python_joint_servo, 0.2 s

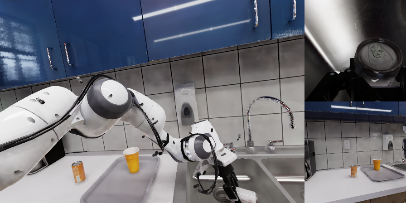R joints -10 61 -33 -84 12 143 69, 557 -489 -36, -12 -35 -93, 95 -30 -1, 58. Camera -58 -344 469, 96 25 -11, 24 -96 -14
arm.servo_j([-0.174, 1.072, -0.578, -1.463, 0.204, 2.501, 1.210])
arm.gripper.move(0.058)

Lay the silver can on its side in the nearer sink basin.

arm.servo_j([-0.137, 1.190, -0.619, -1.445, 0.169, 2.612, 1.267])
arm.gripper.move(0.018)
